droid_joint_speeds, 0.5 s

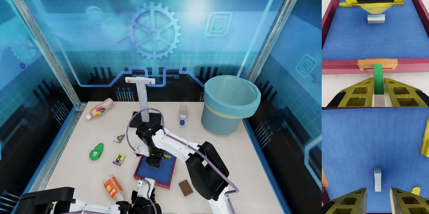R joints 44 123 98 -66 1 -32, 294 -24 62, -1 -1 -100, 97 -25 0, 24. L joints -80 100 37 5 -48 -51, 180 7 37, 80 -20 -57, -25 -97 -1, 10. Camera -42 -63 807, 69 3 -72, 2 -100 -1

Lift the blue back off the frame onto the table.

[0.00, 0.01, -0.10, 0.14, 0.00, 0.00, 0.73, 0.00, 0.00, 0.00, 0.00, 0.00, 0.00, 1.00]
